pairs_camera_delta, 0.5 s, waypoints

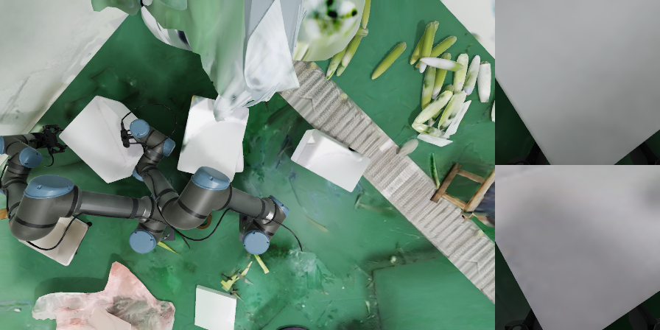R -538 -123 1353, -32 9 94, -20 -98 3, 76. L -944 -142 1352, 32 -19 93, 16 98 15, 75. Camera 1565, 0 10 -99

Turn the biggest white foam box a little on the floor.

R: position x=-5 y=+1 z=-2 rotation rx=+0.0 ry=+0.1 rz=+0.0 grip=+1 | L: position x=+6 y=+0 z=+2 rotation rx=+0.0 ry=+0.1 rz=+0.0 grip=+1
